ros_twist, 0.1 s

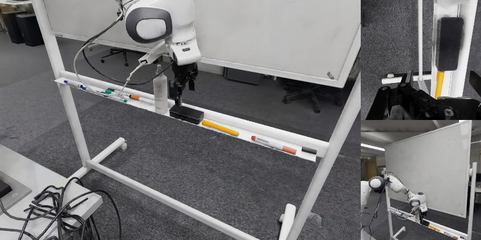R 524 -362 111, 18 -1 -98, 98 -2 18, 88. Camera -91 -676 479, 73 40 -55, 48 -88 0

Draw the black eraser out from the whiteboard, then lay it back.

finished: true
